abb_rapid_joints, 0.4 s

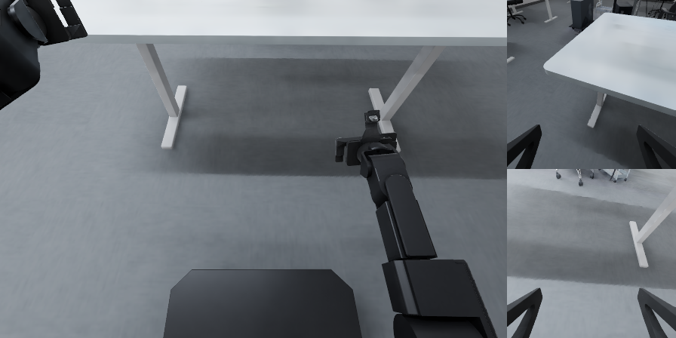R joints -5 9 0 -86 1 1 34, 605 -268 -161, 84 -8 -53, 1 -99 16, 99. L joints 52 -56 -55 100 62 57 -33, 678 423 120, 86 34 -39, 36 -93 0, 99. Torso joints 160. Base. Camera 219 23 353, 49 0 -87, 0 -100 0
T_ROB_R: MoveAbsJ [-5.2,8.6,0.3,-86.2,0.7,0.9,34.1], vmax, fine, tool0;
T_ROB_R: g_MoveTo 99.4;
T_ROB_L: MoveAbsJ [52.1,-56.0,-55.3,99.8,62.0,57.5,-32.9], vmax, fine, tool0;
T_ROB_L: g_MoveTo 99.2;
Set_torso [160.0];
Set_base [0.0,0.0,0.0];

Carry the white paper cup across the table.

T_ROB_R: g_MoveTo 99.2;
Set_base [19.6,3.1,-1.7];
